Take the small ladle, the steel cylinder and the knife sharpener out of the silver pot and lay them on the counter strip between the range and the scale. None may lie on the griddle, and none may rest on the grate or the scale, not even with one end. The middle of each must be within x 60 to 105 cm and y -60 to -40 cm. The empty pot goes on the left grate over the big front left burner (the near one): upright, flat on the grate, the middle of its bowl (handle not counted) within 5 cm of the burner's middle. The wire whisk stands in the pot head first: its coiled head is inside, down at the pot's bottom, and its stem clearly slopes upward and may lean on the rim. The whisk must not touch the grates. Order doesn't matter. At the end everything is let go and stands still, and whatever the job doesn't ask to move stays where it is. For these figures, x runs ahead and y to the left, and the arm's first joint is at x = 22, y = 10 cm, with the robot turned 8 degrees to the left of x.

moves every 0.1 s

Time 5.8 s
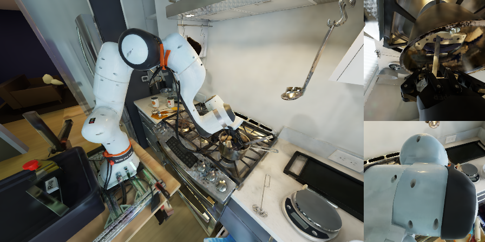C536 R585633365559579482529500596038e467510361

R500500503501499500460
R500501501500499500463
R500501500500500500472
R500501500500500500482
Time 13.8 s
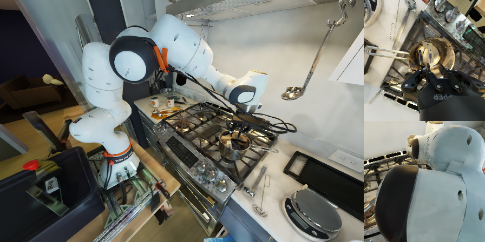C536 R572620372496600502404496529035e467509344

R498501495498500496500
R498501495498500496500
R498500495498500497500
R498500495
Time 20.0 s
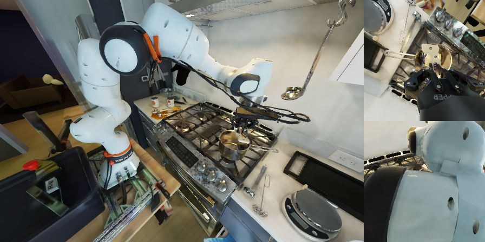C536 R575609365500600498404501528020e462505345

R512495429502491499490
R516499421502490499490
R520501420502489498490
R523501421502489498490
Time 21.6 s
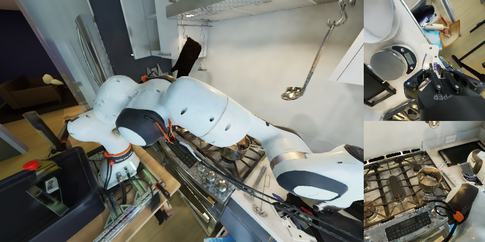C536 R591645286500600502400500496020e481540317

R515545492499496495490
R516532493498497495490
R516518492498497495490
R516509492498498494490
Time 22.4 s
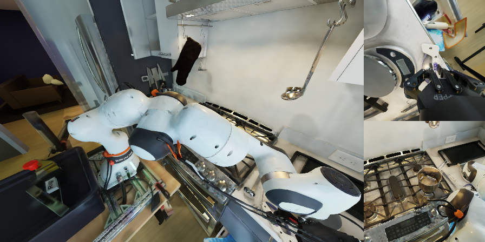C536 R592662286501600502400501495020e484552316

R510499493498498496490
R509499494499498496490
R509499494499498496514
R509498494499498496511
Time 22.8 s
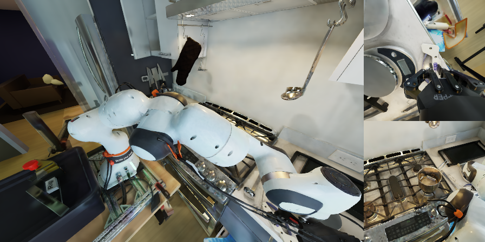C536 R593662285502600501400502494023e484552316

R508498494499499496511
R500500500500500500500
R500500500
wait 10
R499490500
R499479500
R498455501500501499500
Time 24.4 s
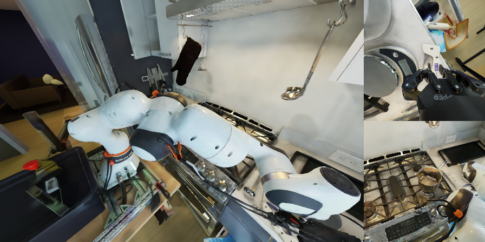C536 R594662285503600501400503494031e484551316

R497431502500502498500
R493406506500504496508
R485391512501506494508
R476391524502509494506
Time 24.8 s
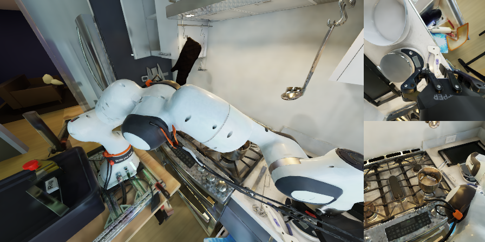C536 R598641284510599498401510496039e481540317

R470396532502510493500
R466419551502510492500
R465441567501510492500
R464468584501510492500
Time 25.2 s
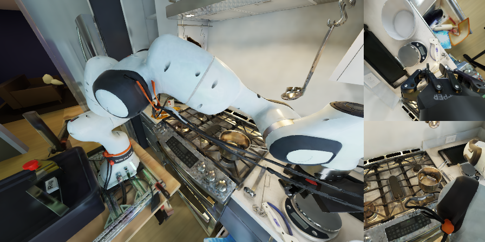C536 R596618296520598497402520504038e472521323

R463487594500510492500
R463497598500510492500
R463500597500510493500
R463498592499510493500
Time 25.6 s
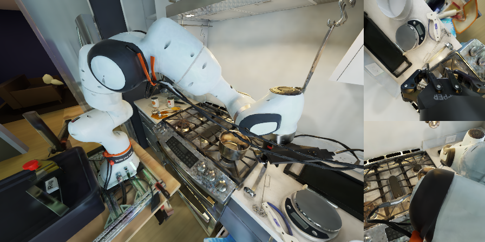C536 R593619327527596498404527511038e466511334

R465497587497510492500
R467495582497509492500
R468495578497509492500
R471494565498509493500
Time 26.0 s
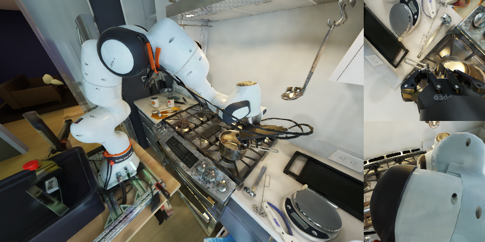C536 R588622355534594494408534517038e464507345

R474493553498508493500
R479491534499507494500
R482491520499506495500
R485490506500504497500
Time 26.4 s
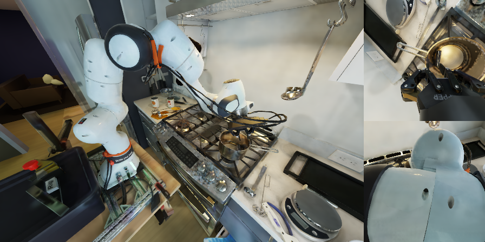C536 R585623369538592491410539520038e463506352

R486489498500503498500
R487488495500503498500
R487488494500503498500
R487489496
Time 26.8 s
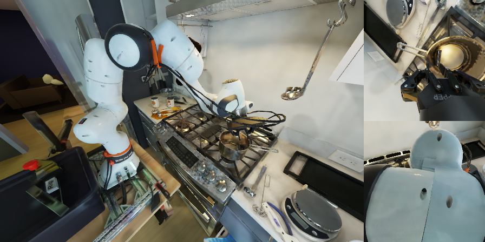C536 R585622369539592491411540521038e463505352

R486489497
R487490497
R489492498
R493496499
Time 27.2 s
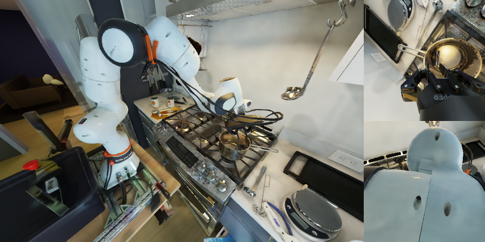C536 R582620368539591490411541523038e460503353

R497499499
hold
R502503500
R503503501
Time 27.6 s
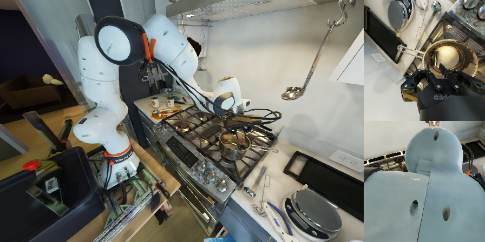C536 R581619368539591490412541523038e458502353

R504502501
R504502501
R504502501
R504502501
R504502501
R504501501
R504500501
R503500501
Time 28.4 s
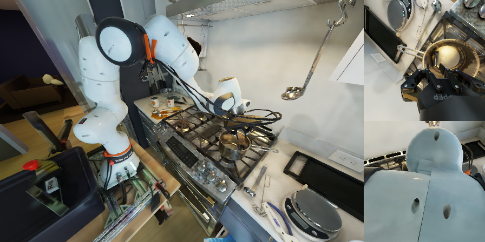C536 R582620368540591490412541523038e459503353

hold
hold
hold
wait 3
R499509499
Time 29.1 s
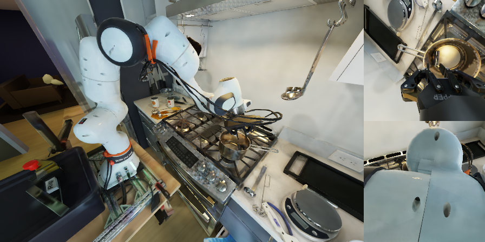C536 R582620368540591490412541523038e460503353

R499518499499500499500
R499536499499501498500
R500550499500501497500
R499555500
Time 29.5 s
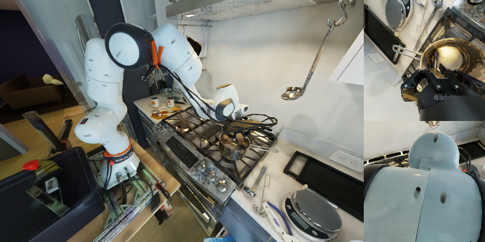C536 R582629368541590489412543521038e464506354

R499554500
R503541500
R508529500
R511519499
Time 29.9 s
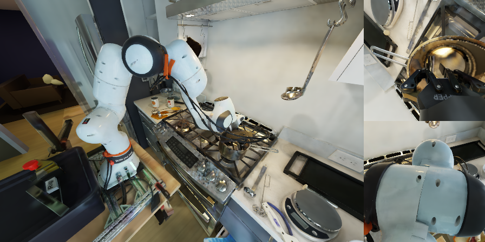C536 R582643368541591489412542522038e471513355

R513515498
R512513498
R511512498
R508508499
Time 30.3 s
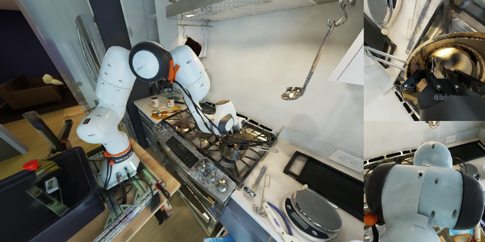C536 R584647367541590489412543522038e474516356

R506504500
R502504500
R501504500
R500504499
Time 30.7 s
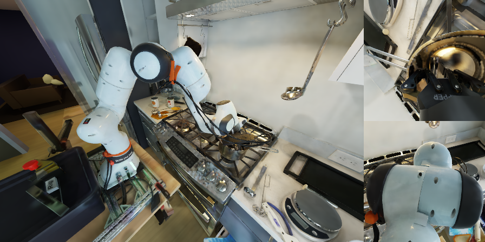C536 R585647367542590489413543522038e475517356

R499504499
R499504500500500500461
R499504500500500500461
R499504500500500500464
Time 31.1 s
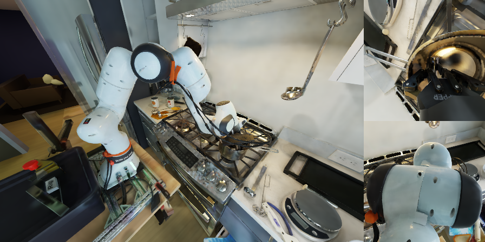C536 R586647367543590490413544522026e475517356

R499503500500500500474
R499503499500500501474
R499503499500500501474
R499503499
R499503499
R499503499
R499503499
R499503499
R499503499
R499503499
R499503499
R499503499
R499503499
R499503499
R494494501
R490484502
R488461502
R486437503
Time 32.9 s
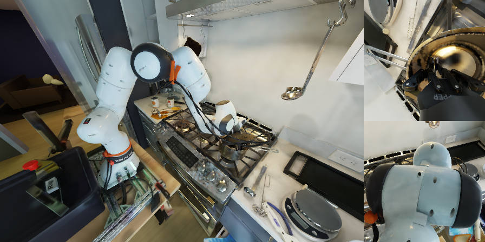C536 R586646368543590490413544523025e473515356

R486413500
R484398496
R486404491
R487417487498500503490
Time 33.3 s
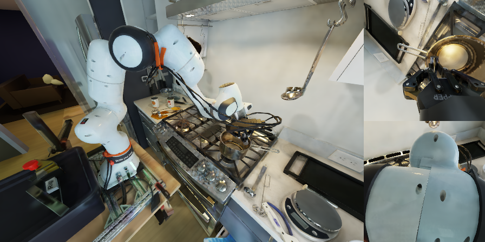C536 R588622369544589490414545525025e464506353

R498445475498501504490
R511467464499502505490
R531484450500503506490
R547492442501503507490
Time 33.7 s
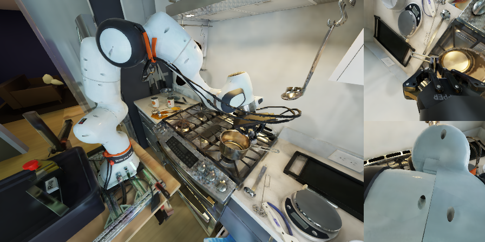C536 R592612357541590487414543528025e462505351

R560497439502504507490
R567499439503504507490
R568504443504504506490
R568508446504503506490
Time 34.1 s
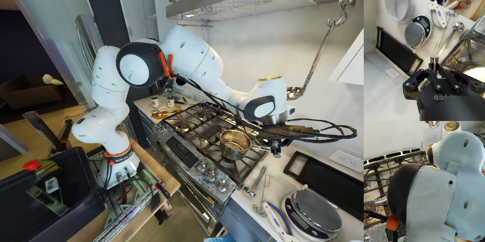C536 R609615336535592484414538534025e474517344

R558524457504502505490
R550538467504501504490
R534557482504500503490
R523569493504500503490
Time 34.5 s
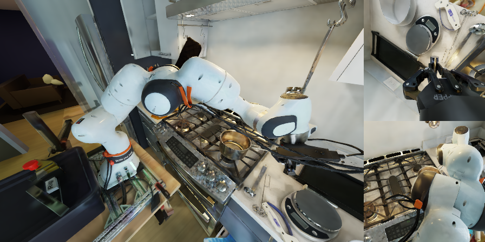C536 R620631325530594484414534538025e486536340

R515567500503499502490
R513559502
R513541503
R513526502
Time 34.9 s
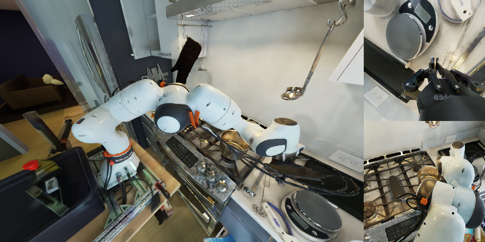C536 R621655325527595486413531539025e492551339

R513512501
R512503500
R512498499
R509499500
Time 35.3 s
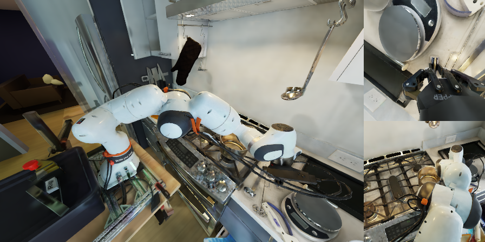C536 R622660325529595486413532538026e493557340

R507499500
R505499500
R503499500
R502499501
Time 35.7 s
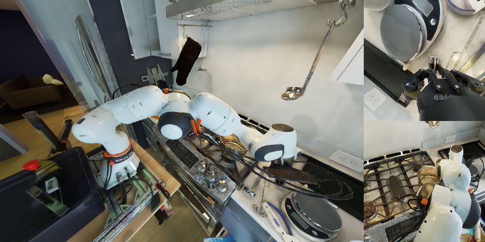C536 R623660325530594486414533538026e493558340

R501499501502500500514
R501498501502500500510
R501498501502500501510
R501497501
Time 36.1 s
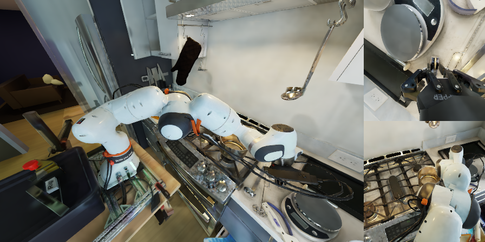C536 R624660325530594486414533539035e493558340

R499497502
R499497501
R499497501
R499497501
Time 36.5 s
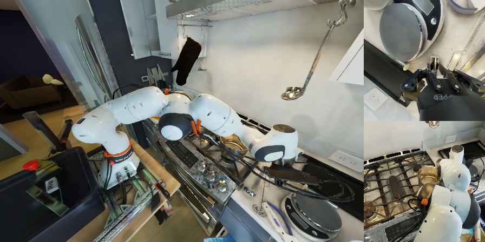C536 R624660325530595487414532539035e493559340

R499497501
R500497501
R500497501
R501497501
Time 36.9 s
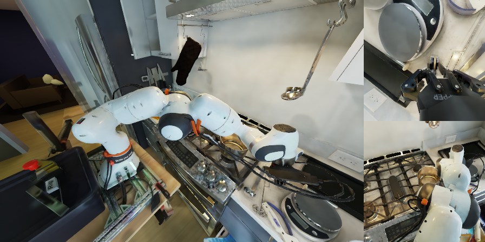C536 R623660325529595487413531539035e493559340

R501497500
R501497500
R501497499
R501497499
R500498499
hold
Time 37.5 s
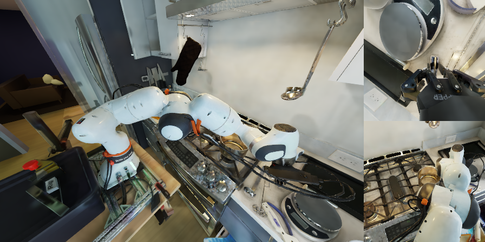C536 R624660326529595487414532539035e493558340

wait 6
R497490500
R496481501
R491461504500501500500
R486445506501503501500
R481428509504510504500
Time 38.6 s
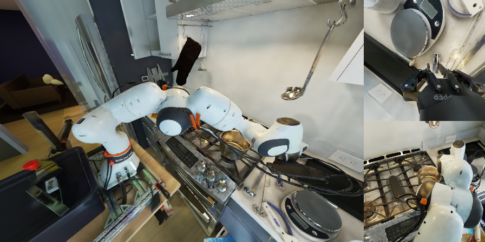C536 R625649326530594487414533540035e492552340

R478418511507517507500
R473417514510523510500
R470420516511526510500
R461439521512529511500
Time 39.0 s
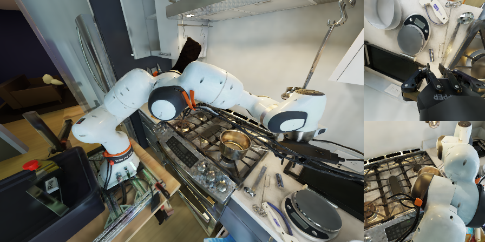C536 R619624330520598491422521559035e487538341

R453456525512532511500
R439482531512534512500
R426500535513536513500
R419511535512535513500
